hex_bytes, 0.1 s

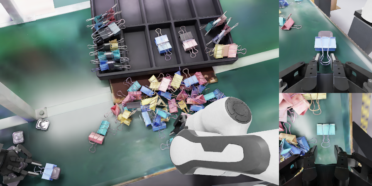R 121 843 163, -31 95 -3, 7 -1 -100, 38. L -365 893 76, 79 59 -17, -19 -3 -98, 22. Camera 936, 0 93 37, 100 0 0

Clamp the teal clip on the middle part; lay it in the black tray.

8008008008008008008E3800800800800800800FFC
